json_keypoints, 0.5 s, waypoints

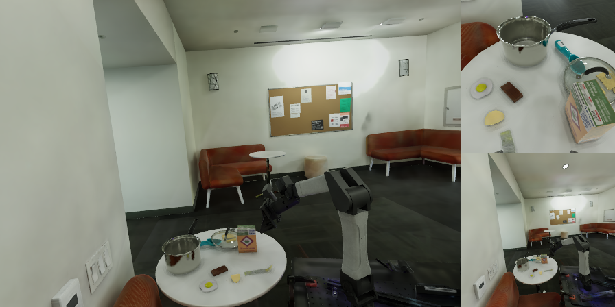R 303 -283 173, 85 -5 -52, -6 -100 -1, 73. Camera 209 696 647, 21 -97 -14, -98 -20 -9
{"arm": {"points": [200.4, -277.8, 235.2, 305.4, -236.9, 173.1, 299.8, -329.6, 171.9]}}

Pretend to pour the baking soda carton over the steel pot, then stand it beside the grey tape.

{"arm": {"points": [195.3, -358.9, 193.9, 302.8, -314.1, 139.2, 300.1, -407.0, 136.8]}}
